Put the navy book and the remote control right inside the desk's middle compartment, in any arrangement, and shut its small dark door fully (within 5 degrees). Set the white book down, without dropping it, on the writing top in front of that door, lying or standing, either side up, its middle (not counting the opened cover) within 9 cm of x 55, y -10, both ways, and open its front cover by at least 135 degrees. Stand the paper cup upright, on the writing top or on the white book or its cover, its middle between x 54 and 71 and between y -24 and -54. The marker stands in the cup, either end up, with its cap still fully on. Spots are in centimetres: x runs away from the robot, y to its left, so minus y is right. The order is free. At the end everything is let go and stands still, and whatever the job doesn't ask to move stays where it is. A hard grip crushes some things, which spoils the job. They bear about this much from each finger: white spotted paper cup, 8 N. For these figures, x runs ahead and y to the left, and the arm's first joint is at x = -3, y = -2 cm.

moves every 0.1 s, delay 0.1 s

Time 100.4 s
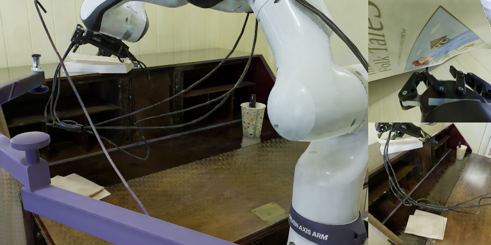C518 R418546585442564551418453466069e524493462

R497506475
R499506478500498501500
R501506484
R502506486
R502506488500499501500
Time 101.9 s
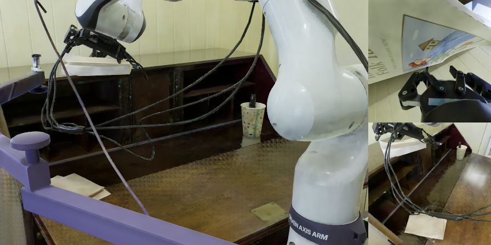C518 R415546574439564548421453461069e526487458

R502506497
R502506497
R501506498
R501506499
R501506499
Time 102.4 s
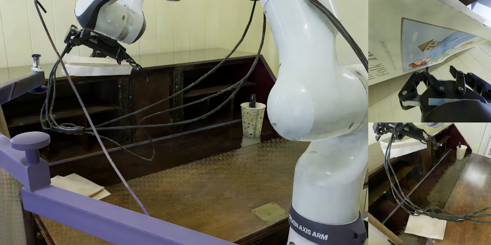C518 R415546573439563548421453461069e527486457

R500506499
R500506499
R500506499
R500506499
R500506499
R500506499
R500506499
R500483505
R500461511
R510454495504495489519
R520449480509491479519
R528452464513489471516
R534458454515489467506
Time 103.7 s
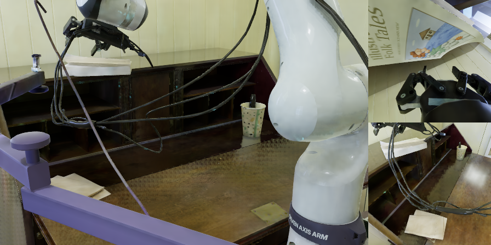C518 R418539570444568547419464454085e528482452

R538466451516491465500
R541472452517492465500
R540478457518495464500
R539482461520496464500
R535487467522499464500
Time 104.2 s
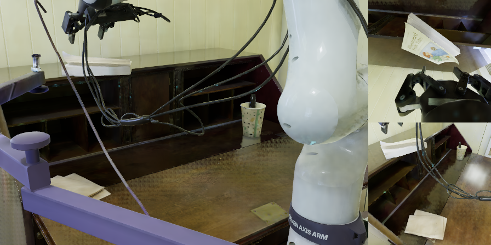C518 R429532551471579554422513439088e533469436

R531489471525500465500
R526493477528499467500
R521494481530498469500
R515497487532494472500
R511498490533491475500
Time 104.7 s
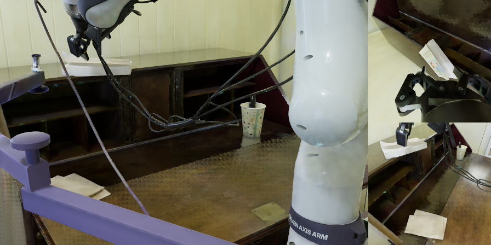C518 R441536537503566575444563446088e536465427

R505501493535488477500
R502502495536485479500
R497503495536483480500
R493503495535482482500
R489500496531484485500
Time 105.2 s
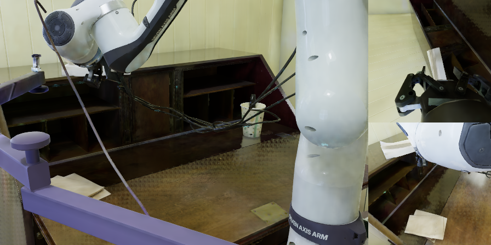C518 R447545532505530595481594471088e535465424

R485498497528485488500
R481492500522489493500
R479488502517491497500
R478483504512494501500
R477480505509495503500
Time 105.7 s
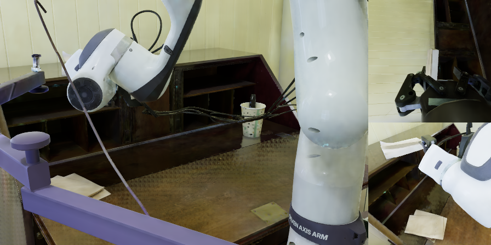C518 R449552529495507600503600493088e531466424

R477479506507496505500
R477479506506496505500
R477480506506497505500
R478480506506497506500
R480483506505497505500
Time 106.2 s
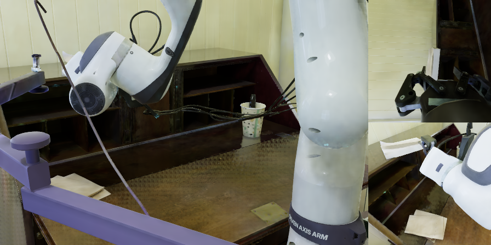C518 R448550529493503600504600497088e531467424

R484489505503498503500
R490496505
R495500503
R498502502
R501502501
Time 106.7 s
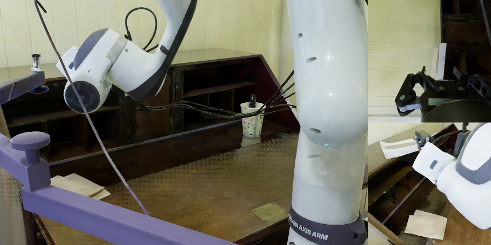C518 R443547531491500600500600500088e529467424

hold
R502499500
R502499500
R502499500
R502499500
R502499500
R502499500
R502499500
R501500514500497500500
R500502526500494500500
R500504528499493501500
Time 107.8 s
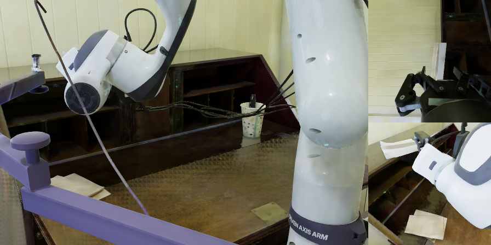C518 R443546532489498599501600502088e529468425

R499507530497495501500
R496508527497497500500
R492509524497498500500
R490510518498498500500
R490511516
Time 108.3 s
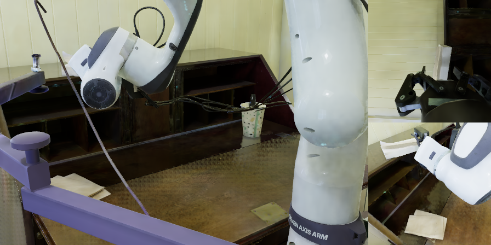C518 R445546542486498599500600502088e529468428

R490511515497498501500
R491510514497499501500
R492509512497499501500
R493508510
R493508508497498500500
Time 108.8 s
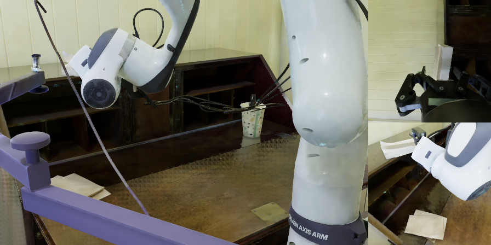C518 R444547546486498599500600502088e528470430

R493511506497498500479
R494514505497498500479
R494515504498499500462
R494514503498499500472
R494511503498499501460
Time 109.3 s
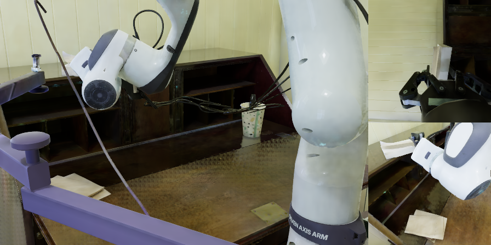C518 R444548547485498599501600502060e527470431

R494508503498499501460
R494506503498499501460
R494506503498499500464
R494504503498499500473
R495504503498499500473
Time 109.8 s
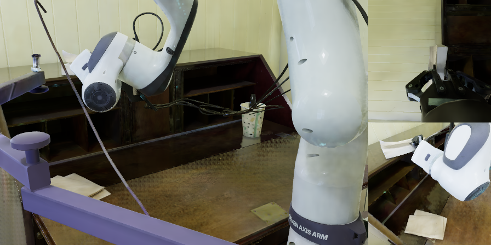C518 R444550547485499599500600501027e526471431

R495504502499499500473
R497504501
R498504500
R499504500
R500503499
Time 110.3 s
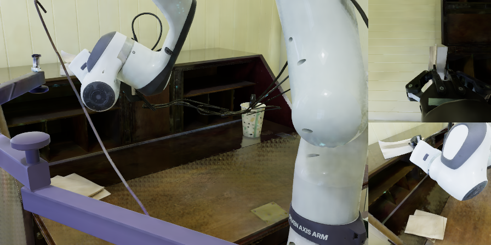C518 R443550548485499599500600501027e526471432

R500502499
R500502499
R500502499
R500502499
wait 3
R502493495
R503486490
R518477479503505505490
R533469468507510509490
R552466458511516513490
R566463453514520514490
R574474453511523513490
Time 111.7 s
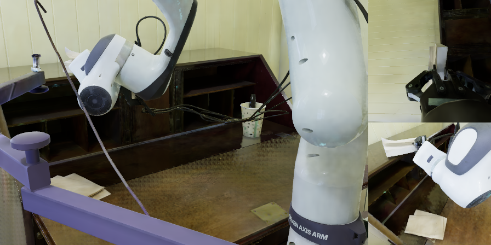C518 R448549542492495600493600504027e527470430

R578484456507524511490
R579500461500524508490
R579511466496524506490
R575523472491522504490
R571531477489521502490
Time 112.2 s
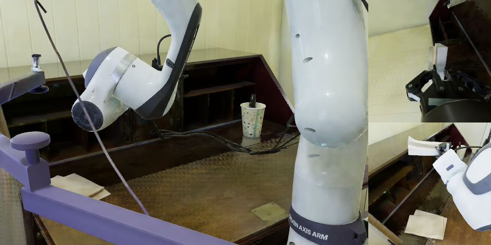C518 R468554530517497599483598506027e529468426

R566545482484518499490
R563560487479515497490
R559569491477513496490
R554565495478511494490
R545552497482510494490
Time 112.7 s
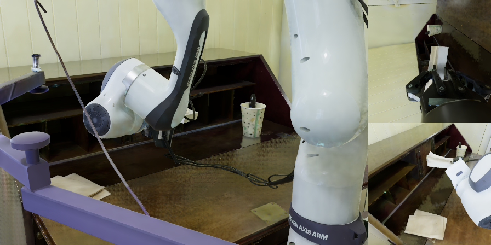C518 R490580524536523591479596484027e529469429

R538542498484508494490
R529525498489507495490
R522512499493505495490e498501501
R515498500497504495490e499499496
R510490501499503495490
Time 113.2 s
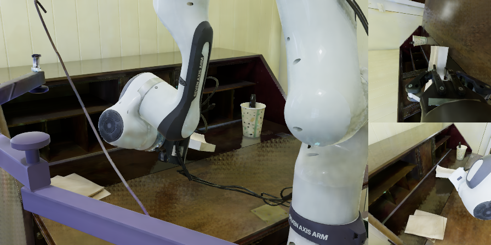C518 R500599524542539582479592467027e526472435

R506485500501503496490
R505483500501502496490
R505483501502502496490
R507483501502502496490
R506484501502502496490
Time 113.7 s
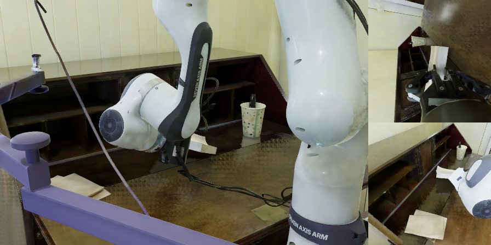C518 R501600524542540581480592466027e526472434

R506485500502502497490
R504487499502501498490
R503491499
R503496498
R503499498
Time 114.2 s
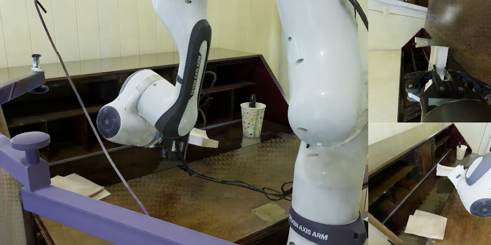C518 R501596524545537581482593468027e526471433

R503501497
R502502498
R501501499
hold
hold
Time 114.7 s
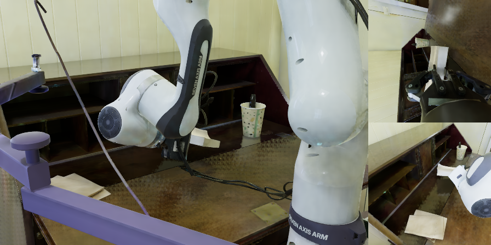C518 R502596524545537581482593467027e527471433

hold
R499508500
R499516500
R499522500
R498527501
R497527502
R495526503
